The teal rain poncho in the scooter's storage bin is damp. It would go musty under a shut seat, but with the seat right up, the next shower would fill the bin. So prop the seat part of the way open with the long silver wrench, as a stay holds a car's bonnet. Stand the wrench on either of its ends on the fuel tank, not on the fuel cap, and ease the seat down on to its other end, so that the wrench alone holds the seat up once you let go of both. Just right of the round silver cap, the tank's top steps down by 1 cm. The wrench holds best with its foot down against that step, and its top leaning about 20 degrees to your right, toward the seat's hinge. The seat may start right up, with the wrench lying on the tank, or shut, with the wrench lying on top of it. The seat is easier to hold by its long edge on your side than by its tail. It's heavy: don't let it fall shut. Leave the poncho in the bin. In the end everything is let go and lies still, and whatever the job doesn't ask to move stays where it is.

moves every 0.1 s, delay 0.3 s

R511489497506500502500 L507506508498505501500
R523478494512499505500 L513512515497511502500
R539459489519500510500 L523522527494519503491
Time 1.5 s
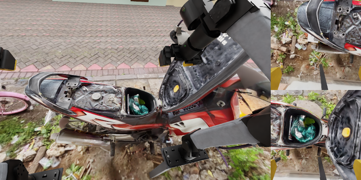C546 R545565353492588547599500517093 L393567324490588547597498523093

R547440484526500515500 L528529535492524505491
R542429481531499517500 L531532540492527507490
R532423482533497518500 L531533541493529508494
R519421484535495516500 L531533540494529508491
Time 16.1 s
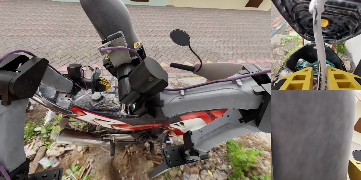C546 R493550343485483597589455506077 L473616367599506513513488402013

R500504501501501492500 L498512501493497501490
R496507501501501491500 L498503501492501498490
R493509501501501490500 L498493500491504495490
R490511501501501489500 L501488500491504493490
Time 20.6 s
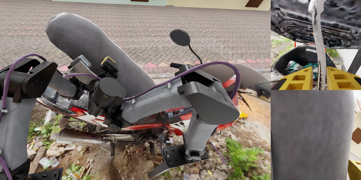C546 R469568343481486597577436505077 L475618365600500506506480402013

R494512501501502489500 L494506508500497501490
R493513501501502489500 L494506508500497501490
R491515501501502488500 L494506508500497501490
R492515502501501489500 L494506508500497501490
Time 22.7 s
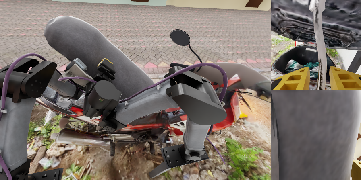C546 R467571344485486598571429501087 L474618365600500507507478403032

R496500482499493503500 L492489498503498500500
R492498471499490503500 L481483498504496500500
R490496461499488504500 L474474499506495500500
R488494451499485504500 L473469498508496500500
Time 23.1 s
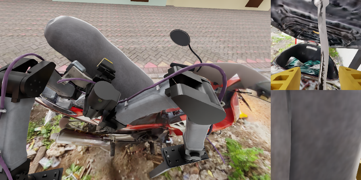C546 R466572344485487598568426501092 L472620365600501508508475404043

R487491446499483504500 L476470497509497500500
R489490453500484504500 L484477494508499500500
R494486464500487506500 L491482493506501500500
R503479481499492512500 L499486493506503500500
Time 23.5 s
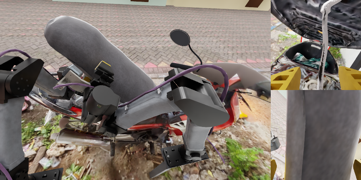C546 R464573337479488597566425505093 L462616365598502517517473405043

R507477489499495513500 L504487494507505500500
R508476492498496514500 L506487495507505500500
R508476492498496514500 L506487495507505500500
R508475492498496514500 L506487495507505500500
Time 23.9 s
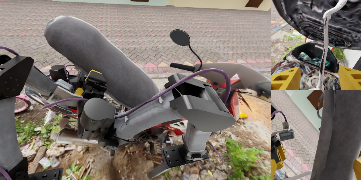C546 R460576328469490595559420510093 L457614365598502522522473406043

R509475492498496515500 L506487495507505500500
R508476492498496515500 L506488496507504500500
R506480494499496513500 L505491497505503500500
R503488497499498509500 L503495499504502500500
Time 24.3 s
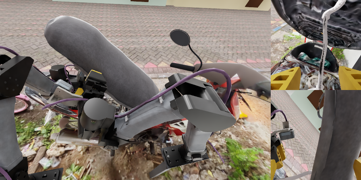C546 R460575328469490595559420511093 L457613364598502521521474406043

R502496499499499505500 L502497500503501500500
L502497501
L502498502
L501498502
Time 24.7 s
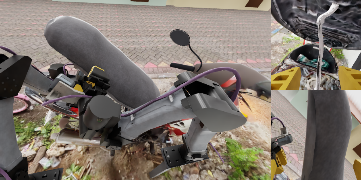C546 R462570326467488594566426513093 L458611363598501519518477404043

L501499502
L500499502
L500499502
hold
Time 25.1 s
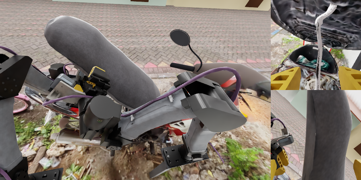C546 R462570326467488594567428514093 L458611363598501518518479404043

hold
hold
hold
hold
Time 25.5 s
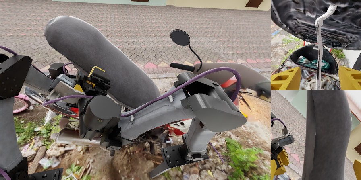C546 R462570326467488594568428514093 L458611363598500518518480404043

hold
hold
hold
hold
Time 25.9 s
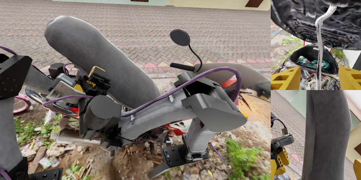C546 R462570326467487594568428514093 L458610363598500518518480404043

hold
hold
hold
hold
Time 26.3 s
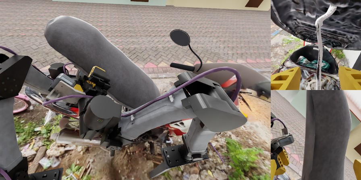C546 R462570326467487594568428514093 L458610363598500518518480404043

hold
hold
hold
hold
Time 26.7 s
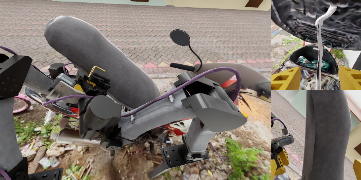C546 R462570326467487594568428514093 L458610363598500518518480404043

done
